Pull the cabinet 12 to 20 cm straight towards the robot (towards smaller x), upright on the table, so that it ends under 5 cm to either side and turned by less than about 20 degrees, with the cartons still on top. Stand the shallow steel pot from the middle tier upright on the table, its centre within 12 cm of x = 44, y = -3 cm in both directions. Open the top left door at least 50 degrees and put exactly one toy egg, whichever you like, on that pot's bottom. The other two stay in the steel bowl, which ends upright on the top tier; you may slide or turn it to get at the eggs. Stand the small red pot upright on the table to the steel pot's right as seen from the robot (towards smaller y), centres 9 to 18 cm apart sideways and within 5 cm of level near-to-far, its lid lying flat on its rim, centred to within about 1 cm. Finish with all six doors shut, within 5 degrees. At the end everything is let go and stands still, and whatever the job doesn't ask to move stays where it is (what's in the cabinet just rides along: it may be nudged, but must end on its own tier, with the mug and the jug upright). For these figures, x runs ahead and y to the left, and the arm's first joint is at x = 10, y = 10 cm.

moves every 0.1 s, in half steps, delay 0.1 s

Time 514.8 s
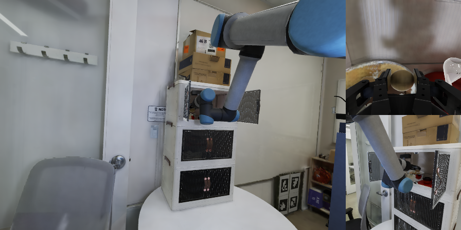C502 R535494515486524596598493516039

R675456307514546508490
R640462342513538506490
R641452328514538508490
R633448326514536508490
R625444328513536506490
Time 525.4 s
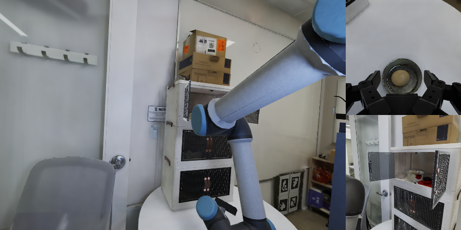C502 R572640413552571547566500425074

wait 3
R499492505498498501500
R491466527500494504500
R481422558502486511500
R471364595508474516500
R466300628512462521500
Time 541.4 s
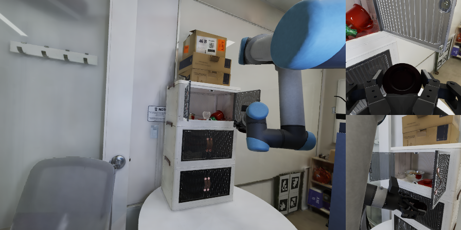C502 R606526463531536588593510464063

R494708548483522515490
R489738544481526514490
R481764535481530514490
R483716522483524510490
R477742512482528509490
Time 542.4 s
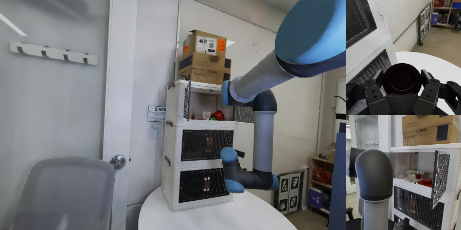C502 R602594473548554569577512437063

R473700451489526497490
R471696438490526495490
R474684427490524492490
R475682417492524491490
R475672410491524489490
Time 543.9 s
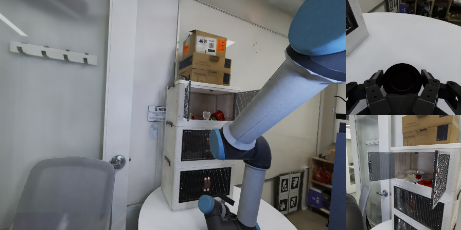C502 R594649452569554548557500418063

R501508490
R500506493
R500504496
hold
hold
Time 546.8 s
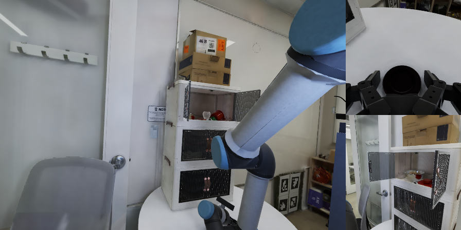C502 R594655451569554548557500418075

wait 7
R497490499
R495478496
R492468495
R489458497
R487454498
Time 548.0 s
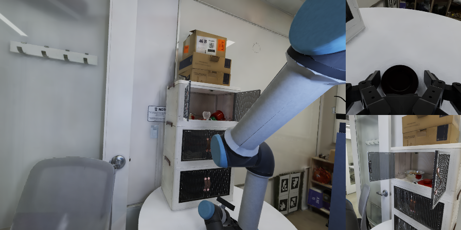C502 R594654449569555548557500418074

R487452498
R488462500
R492472502
R493482504
R496488505
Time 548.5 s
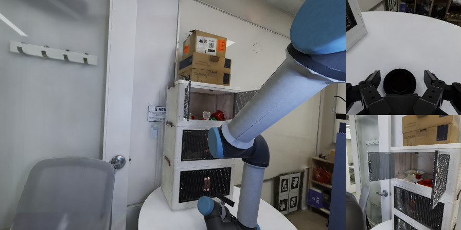C502 R593649448569555548557500418074

R497490507
R497492507
R497494507
R498496504
R499498503
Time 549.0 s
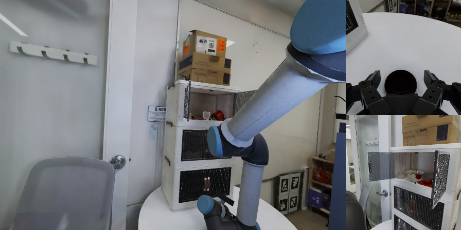C502 R593648449569554548557500418074

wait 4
R499498503
R496488509499496503500
R492470521500492504500
R489448535500486507500
R484424550502482511500
R478396560503476512500
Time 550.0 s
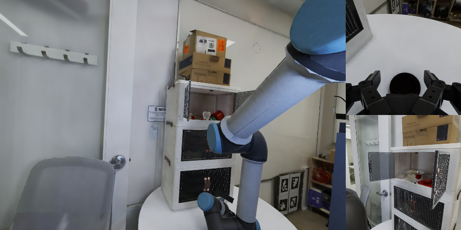C502 R591644451566555550560501420074

R475366567504470514500
R471336572506464513500
R468304571510458513500
R465274566512454512500
R462246556514450508500
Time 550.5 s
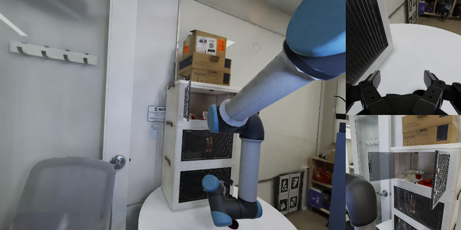C502 R587624461554558561571508430074

R472296538512460504500
R469278526515458502500
R467256511518454499500
R462222495523450495500
R469272491518460496500
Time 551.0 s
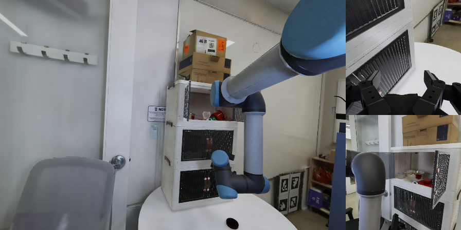C502 R582589467536554576585514450074

R467254476521458492500
R463240459524456490500
R471292464520464490500
R468270447523462488500
R464258433526460484500
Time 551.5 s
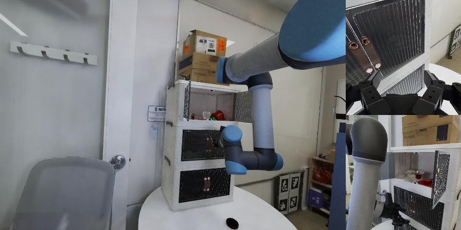C502 R577552464519544588595515472074

R472308442521470488500
R468294428521468485500
R465290416523468484500
R462284406525468480500
R460288400525468480500
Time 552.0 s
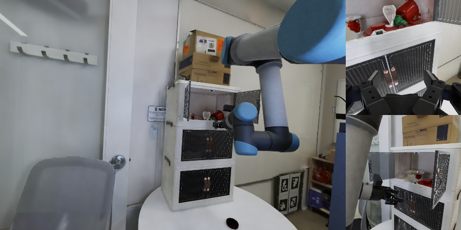C502 R572520454506532595599510491074

R463312405524472481500
R470346415520476483500
R478388436514482489500
R486428457509490492500
R492460475505494497500
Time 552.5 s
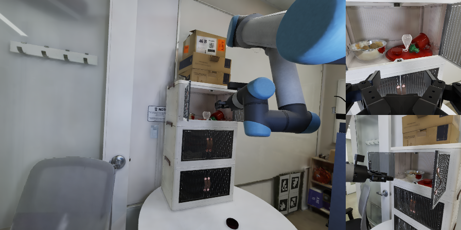C502 R567494441495521598600502505074

R497480488
R499490494
R501496497
hold
hold
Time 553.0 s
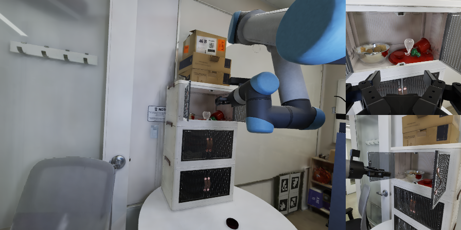C502 R566490439493519598600501507074

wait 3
R499504505
R496512521499498498500
R495526545496496498500
R492544575491494496500
R489558605488492496500
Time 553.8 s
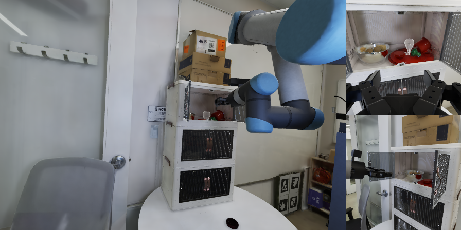C502 R566491441493520598600500508074

R486568635484492496500
R485572659482490497500
R481570680479488496500
R478564694479486496500
R476554702479486496500
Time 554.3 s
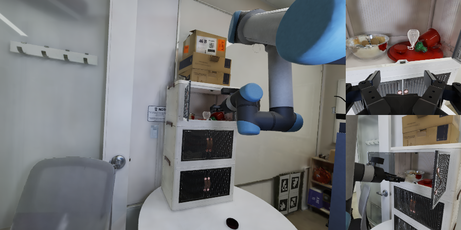C502 R564501461489528595599499512074

R475542705479484496500
R473528702479484496500
R473516694479486496500
R474504680480486498500
R476494660482488497500
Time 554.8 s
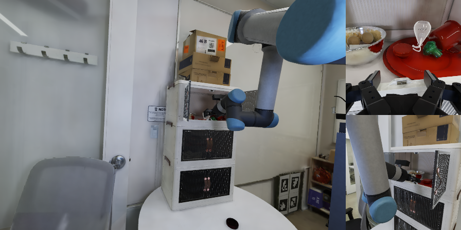C502 R561508492482539590598499520074

R477486636485488498500
R479482609487490498500
R484484578490492499500
R488488549493496500500
R490492530
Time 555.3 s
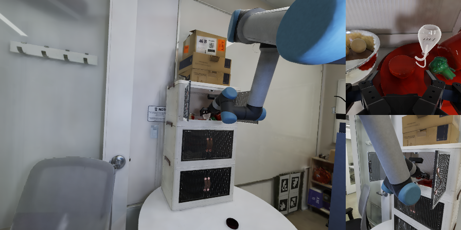C502 R559507511478546586597500525074

R493494516
R494494509
R494496506
R495496503
R495496503
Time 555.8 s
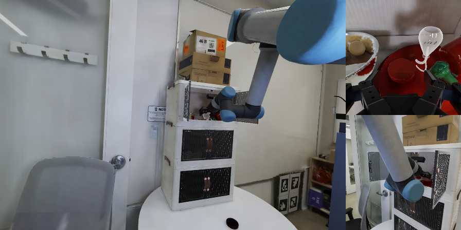C502 R558506513477548585597500526074

R497498502
hold
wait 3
R500508507497498499500
R496514516
R494522525492498498500
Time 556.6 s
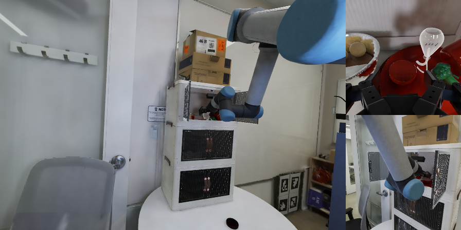C502 R557506514477548585597500526074

R492530529491498496500
R491536531489498497500
R491538531488498496500
R491538531489498497500
R491538531489498497500
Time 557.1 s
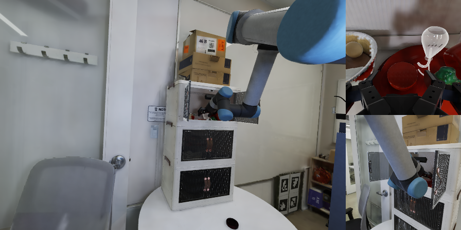C502 R556508519477551583596500527074

R491536531492498498500
R490534530495498499500
R491530527
R493528523
R494524518
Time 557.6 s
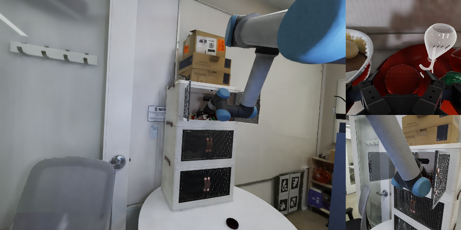C502 R555511524477554581596500527074

R496522512
R497520507
R498518504
R498518501497500499460
R499516498497500499460
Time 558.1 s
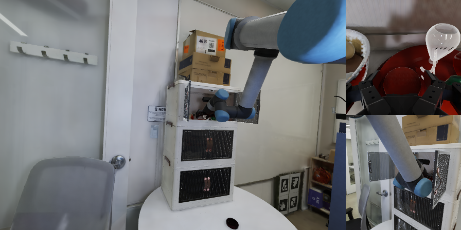C502 R554512526477554581596500527074

R499516498497500499460
R499516498
R499514498498500501460
R501514497498500501460
R500514496498500501460
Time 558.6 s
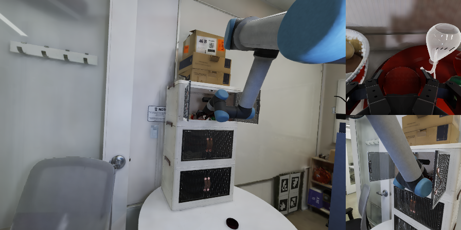C502 R554513526477554581596500527061

R500514496497500499460
R500514496
R501514495
R501514495
R501514495
R501502495
R501490495
R501480495500500500490
R501468495503500501490
R501458495511500503490
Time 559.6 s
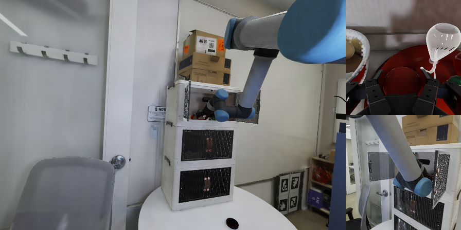C502 R554512526477554581596500527061

R502452492518500506490
R502448492526502508490
R504444491531502509490
R505444490534502510490
R506448487535502511490
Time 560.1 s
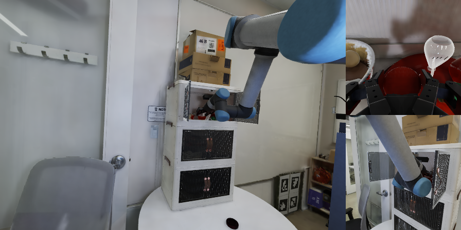C502 R554506525476546586596500527061

R505464490527502509490
R505476490518502506490
R505488492509502504490
R504496495
R505500497
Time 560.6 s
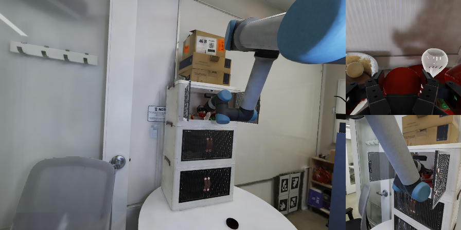C502 R554500524475533591597500526061

R503504498
R503504498
R503504498
R504502500
hold
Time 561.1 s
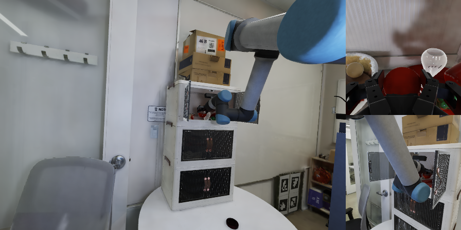C502 R554500524476533591597500526061

hold
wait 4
R506500494
R527502474502508499490
R559506443503516498490
R595504407504528500490
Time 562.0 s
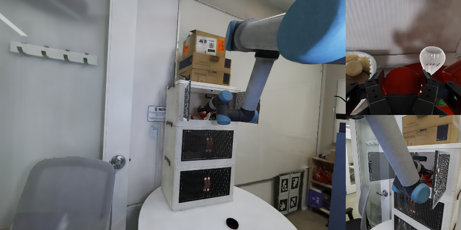C502 R556501523477533591597500525061

R629498365506540499490
R652488330507548500490
R665476299509554499490
R628474338507542500490
R625464325509544499490
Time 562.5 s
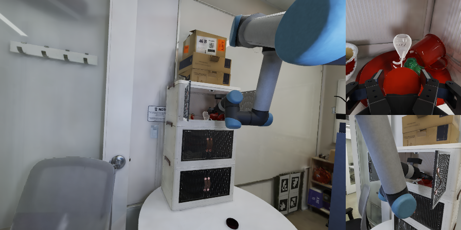C502 R575502502495531595600499505061

R618454321509542499490
R615448315510544501490
R602444325510540501490
R577450362507532500490
R551462406507522500490
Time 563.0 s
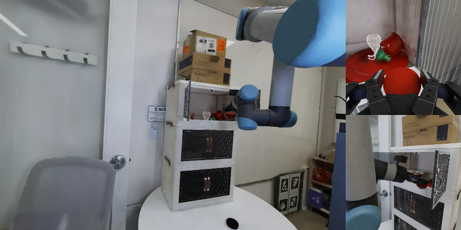C502 R592497476516528595599499483061

R529472445504512500490
R516480472503506501490
R509486488
R504488495
R503490498
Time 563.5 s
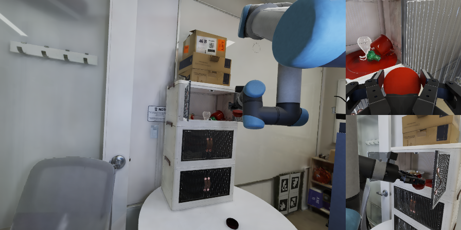C502 R597495466523527594597500476061

R502490499
R500494500
R498496501
hold
hold
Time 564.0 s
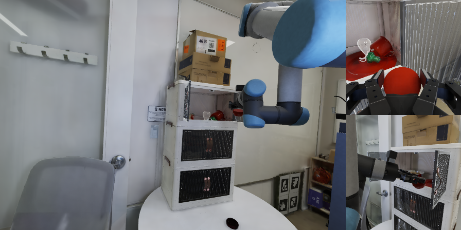C502 R598493466523526594597500476061

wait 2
R500512504
R505540516497504502490
R513584529492510507490
R520642544488518512490
R525702553483524518490
R529760552480532521490
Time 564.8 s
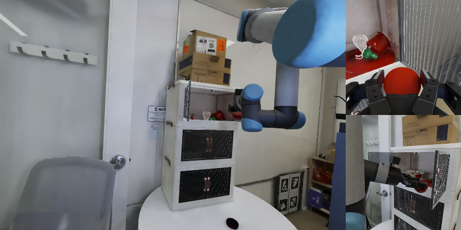C502 R599501470526528592596502472061

R523718538483526518490
R522758529480530517490
R521794511480536517490
R515744502482528513490
R516786481481534514490
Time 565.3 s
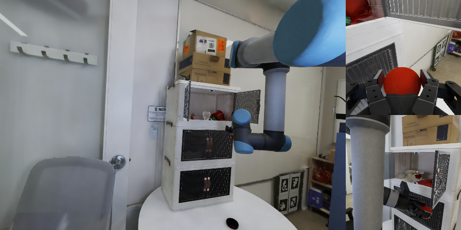C502 R603537476536540584590508457061

R512714477485526509490
R511760453485532509490
R507700458487524506490
R510748431485530507490
R511784399484536505490
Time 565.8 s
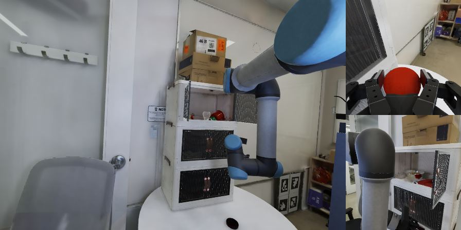C502 R605573473546548574582509443061

R509736410486530504490
R512758381487534501490
R507688404491524501490
R511706379490528499490
R511714357489528497490
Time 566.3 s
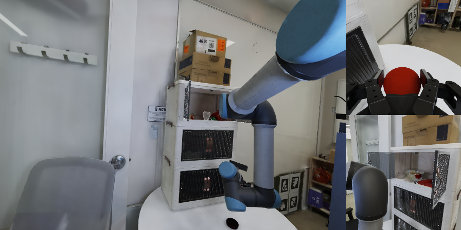C502 R606608460557553563571507430061

R511672379491524496490
R511672364491524496490
R511656364492522495490
R512638369494520494490
R510610389495516496490
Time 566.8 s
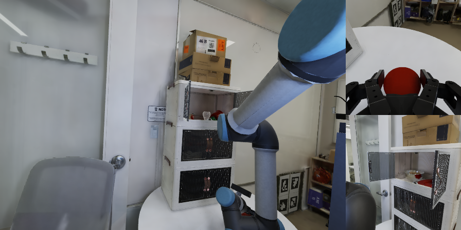C502 R608634442565555553562503421061

R508576420495510496490
R504546449496506498490
R502526468
R502516480
R501510486
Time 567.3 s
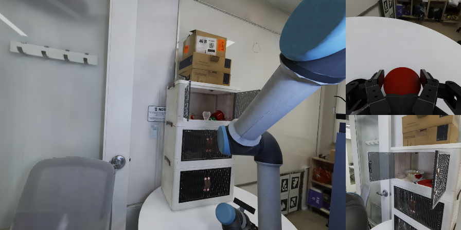C502 R609644432569554549558500418061

R500508488
R501506490
R500506493
R501502497
hold
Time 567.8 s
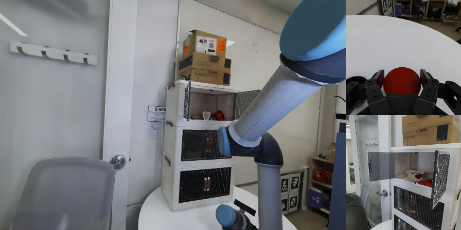C502 R609646430569554548557500418061

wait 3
R499508503
R499516503
R499522503
R500524500
R500522500
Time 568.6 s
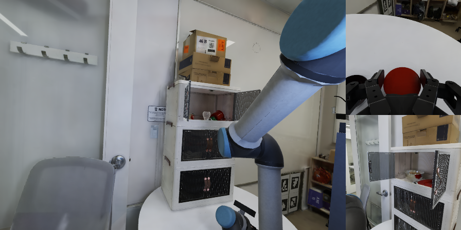C502 R609647430569554548557500418061

R500518500
R500516500
R500514500
R499512498
R501508497
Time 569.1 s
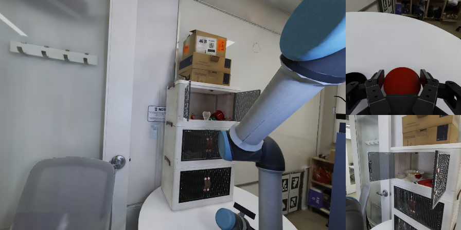C502 R609650430569554548557500418061

R501506497500500500519
R501504497500500500519
R500502500500500500519
R499502498500500500519
R499502498500500500518
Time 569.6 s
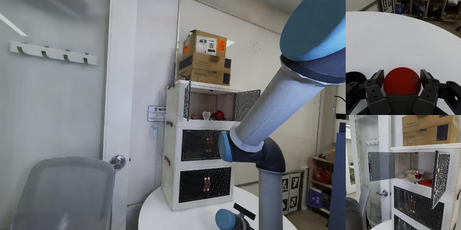C502 R609650430569554548557500418070

hold
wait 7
R499490498
R495478496
R492468495
R491460496
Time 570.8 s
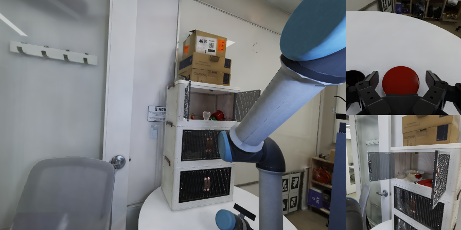C502 R608650429569554548557499418080

R490454499
R490452499
R491460501
R495472503
R496480505
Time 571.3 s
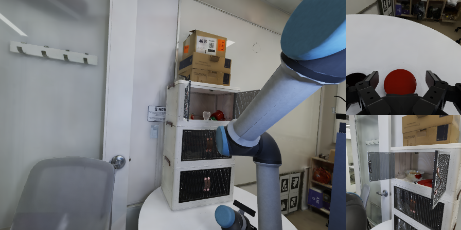C502 R607645428569555548557499418080

R497488507
R500490507
R500492507
R500494507
R499496505
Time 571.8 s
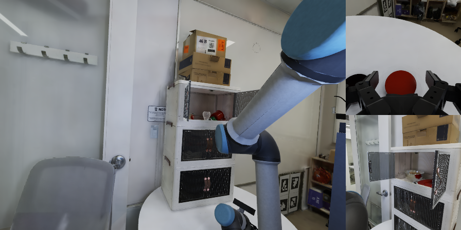C502 R607643428569554548557500418080

R499498503
hold
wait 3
R492506510
R466516537
R430528570
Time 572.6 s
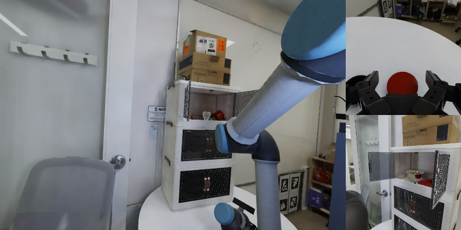C502 R606643429569554548557500418080

R397534596
R379532604
R388526589
R418518562
R448512534
